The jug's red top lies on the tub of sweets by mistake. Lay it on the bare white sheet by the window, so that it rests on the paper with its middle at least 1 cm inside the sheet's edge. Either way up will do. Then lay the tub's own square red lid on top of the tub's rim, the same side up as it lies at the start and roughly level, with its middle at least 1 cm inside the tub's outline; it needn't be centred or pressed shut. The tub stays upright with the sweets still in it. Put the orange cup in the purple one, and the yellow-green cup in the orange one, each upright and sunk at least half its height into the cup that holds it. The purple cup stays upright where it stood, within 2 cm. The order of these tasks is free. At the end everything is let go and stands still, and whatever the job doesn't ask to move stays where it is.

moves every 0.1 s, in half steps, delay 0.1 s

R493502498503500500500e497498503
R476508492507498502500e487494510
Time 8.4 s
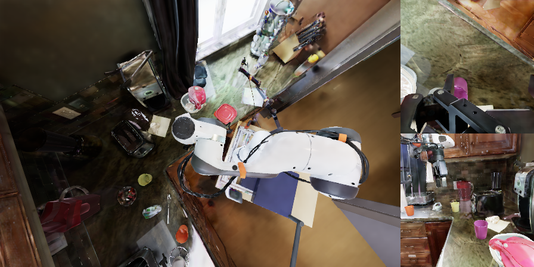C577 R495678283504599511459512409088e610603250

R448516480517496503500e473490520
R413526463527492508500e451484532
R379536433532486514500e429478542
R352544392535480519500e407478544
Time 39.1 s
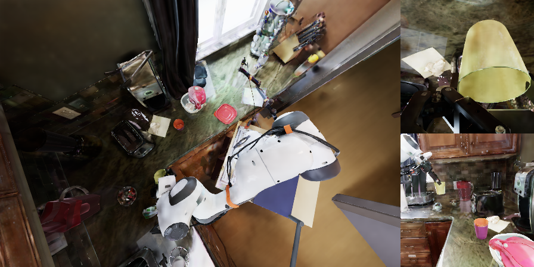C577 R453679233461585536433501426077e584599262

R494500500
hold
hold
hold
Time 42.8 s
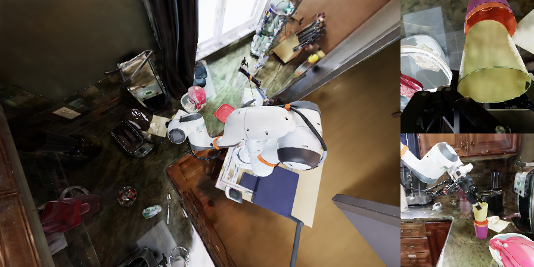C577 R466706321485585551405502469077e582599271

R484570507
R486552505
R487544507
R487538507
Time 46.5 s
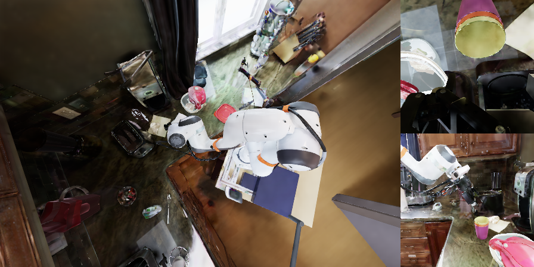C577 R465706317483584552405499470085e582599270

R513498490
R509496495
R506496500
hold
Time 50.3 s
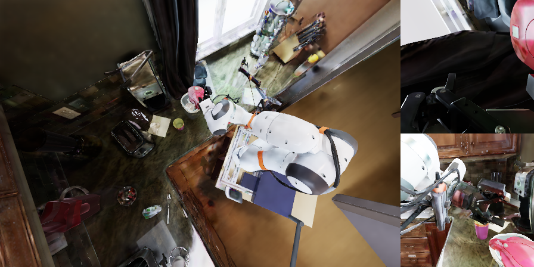C577 R509691366475537590471585457085e596600249

R598520502519480444500e485516429
R584520495514484451500e483516439
R570518492510488461500e486514447
R551514490507492472500e490512457
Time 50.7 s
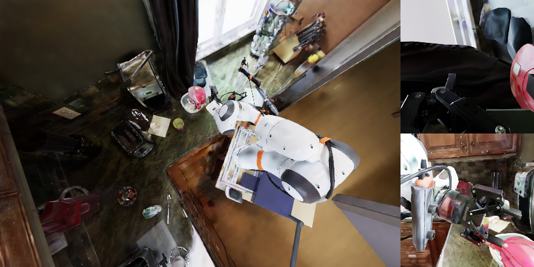C577 R522693368476533591498594465085e594602243

R534508487502494482500e493510466
R522506488500496489500
R516504488499496493500
R516506488497496494500
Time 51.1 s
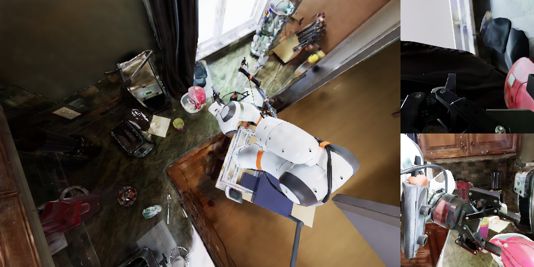C577 R525694369477532592505595468085e593602240

R516506488497498494500
R516508488497498494500
R513504490
R509502492
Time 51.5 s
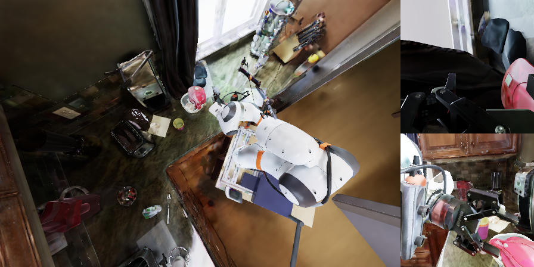C577 R526694368477533591508594467085e592603239

R504500496
hold
hold
hold
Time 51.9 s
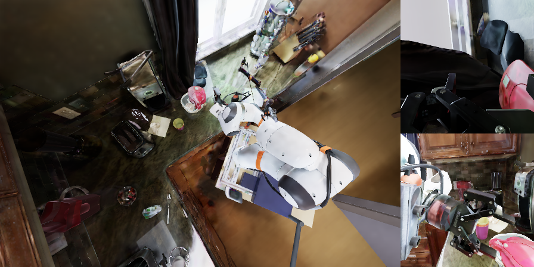C577 R527694367477533591509594468085e592603237

hold
hold
hold
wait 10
R497498503
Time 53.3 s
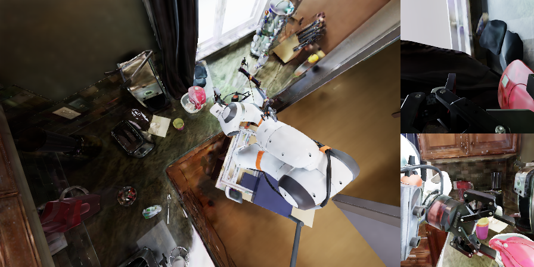C577 R527695367477534591509594467085e592603237

R497498503
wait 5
R496528501504500502500
R491556505511500503500
R489568505511500503500
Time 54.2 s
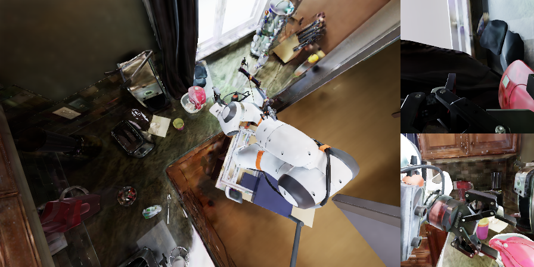C577 R527695368477533592509595469085e591603239

R482590501511500506500
R479596501513500507500
R480586499511500509500
R479592498511500509500
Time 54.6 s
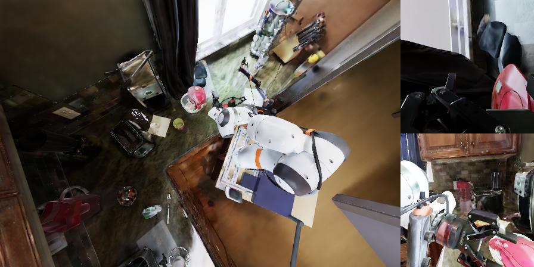C577 R526706369477526594509597475085e586600251

R479588501511498509500
R482582501511498509500
R486562500507498507500
R479544504504500507492
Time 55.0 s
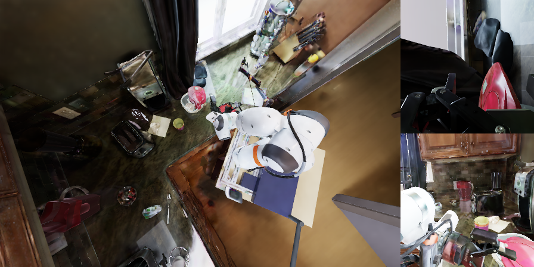C577 R524718370477520595507598481085e577600266

R470524512504500507492
R464512514504500507494
R471508510503500506500
R477504508503500506489
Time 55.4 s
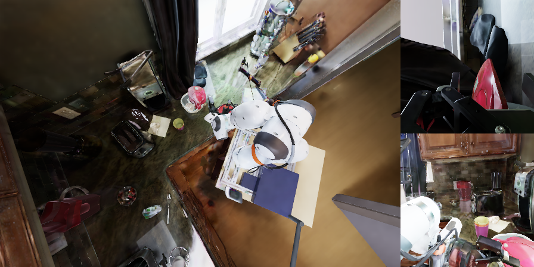C577 R520722372476519595506598482077e572601276

R481502507503500503489
R481498507503500503488
R481496507
R481494507
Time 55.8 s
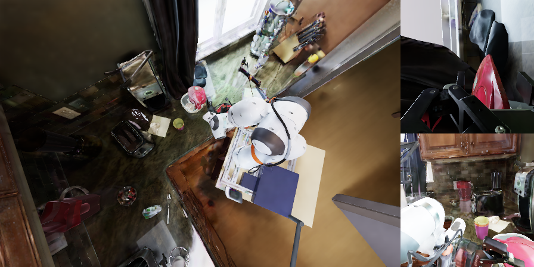C577 R517723373476519595505598482066e571602279

R483496505
R489496502
R494496500
R497496497
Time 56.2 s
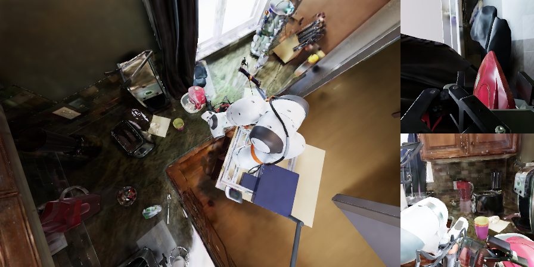C577 R515723375475518595504598482065e570603280

R499496496
R499494496
R499494496
R500494497
R503496497
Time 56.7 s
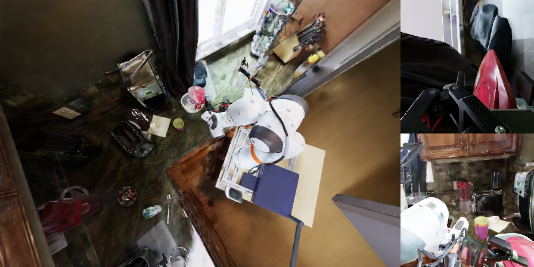C577 R514723375475518595505598483065e570603281

R506498497
R506500497
R506500497
R506500497
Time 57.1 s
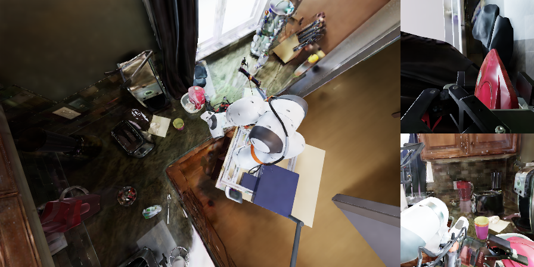C577 R514723374475517595504598483065e569603281

R504500499
hold
hold
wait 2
R501496501501500501460
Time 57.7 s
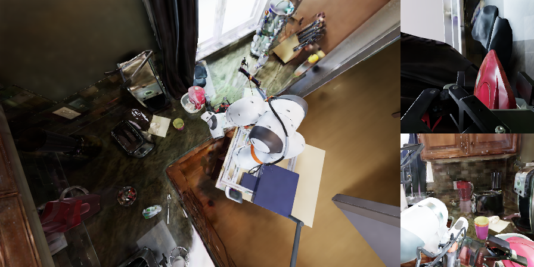C577 R514723374476517595505598483065e569603281

R501496501501500501460
R500492500500500500460
R501488499500500500460
R501482499500500500460
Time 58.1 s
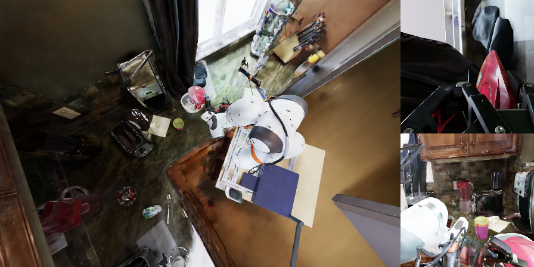C577 R514723374476517596505599484038e570603281

R501476499500500500467
R501478499500500500476
R500482497497500500486
R500490494497500500493
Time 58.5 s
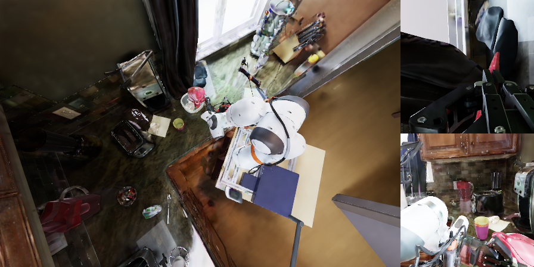C577 R515721375476516596504599485007e570602279

R500494494496500498493
R499458496497500500493
R497422497
R499388499499506499493
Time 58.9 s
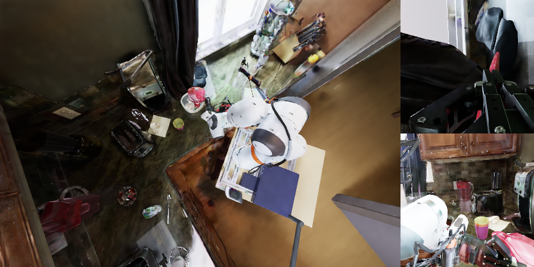C577 R515720374477517596504599484007e572602277

R501366499500514500493
R500358497501524501493
R497358494501530501493
R495400494500520500493
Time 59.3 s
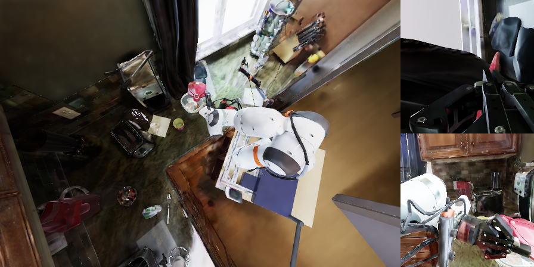C577 R516703375487517598502599483007e579599262

R490442495500508500493
R496478501
R498498504
R498504504
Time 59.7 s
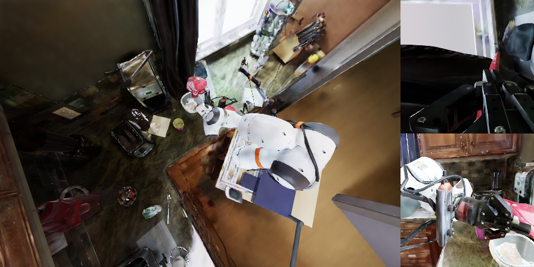C577 R515692374493515599501599485007e583599254

R498504504
R498502504
R500500506
R500500506
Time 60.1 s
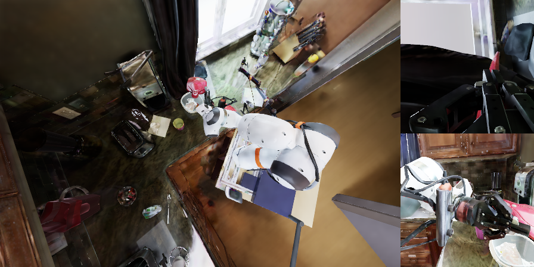C577 R515693374492516598501599484007e583599254

R498498504
R496498504
R496498501
hold
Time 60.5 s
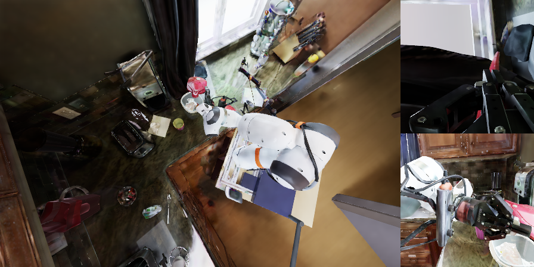C577 R515693374493517598501599483007e583599254

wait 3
R507502507499504501493e497500506
R529504525497516506493e491498517
R562508549497534511493e485498534
R604516572497554517493e476498556
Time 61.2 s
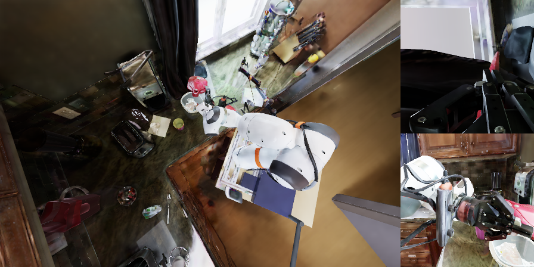C577 R516693375495517598500599483007e583599254

R649528588497572520493e468500580
R688546589495590521493e463502601
R723564576492602518493e463508618
R743578548491612517493e465514629
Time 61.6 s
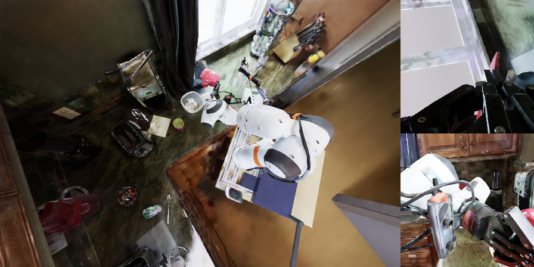C577 R540696386531523592481597483007e579599263

R750590512488618511493e468520635
R746596472486620505493e472528636
R723594436484618498493e478534634
R691586408483610494493e485538624
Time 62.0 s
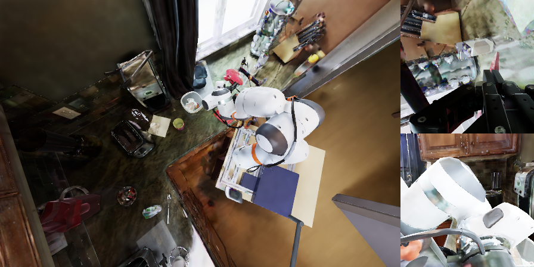C577 R579709387576534556464593492006e576601279

R657574396482600492493e494540613
R619560396483586491493e498538598
R583540408488570490494e501532576
R549520432492548488493e498526554
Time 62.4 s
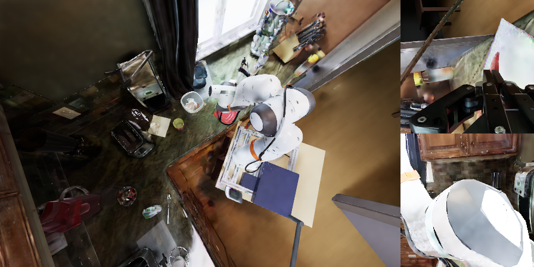C577 R603722372592538508462592499006e576606294

R527502458498528489494e498516532
R513490476500516489494
R508484485503508489494
R506482486503506489494
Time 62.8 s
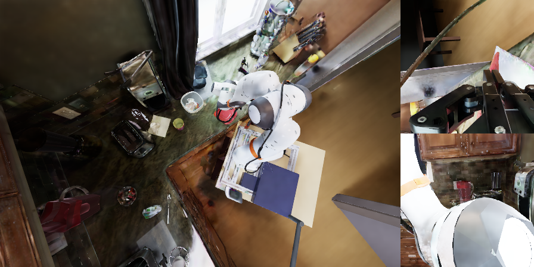C577 R607726367592538494462592501006e576608300

R506482486503506489494
R506482486503506489494
R505484487502504490494
R502490493502502493494
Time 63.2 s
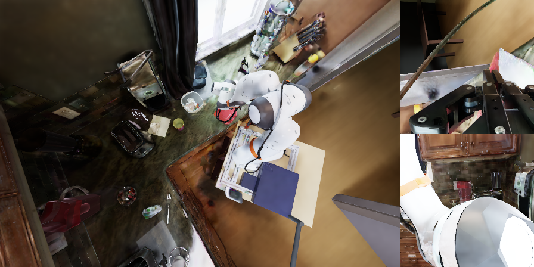C577 R608724366593536492464593502006e576609300

R500496497
hold
hold
hold
